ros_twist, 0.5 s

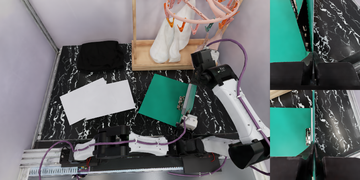R 285 -290 249, 58 -32 -75, -41 -91 7, 1. L 126 -232 95, 86 -40 -33, -40 -92 7, 1. Camera -104 20 899, 48 -1 -88, -4 -100 -1

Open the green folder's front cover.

right_twist: {linear: {x: 0.000, y: -0.003, z: -0.001}, angular: {x: 0.00, y: 0.00, z: 0.00}}
right_gripper: {position: 0.000}
left_twist: {linear: {x: 0.001, y: -0.001, z: -0.002}, angular: {x: 0.01, y: 0.00, z: -0.01}}
left_gripper: {position: 0.027}
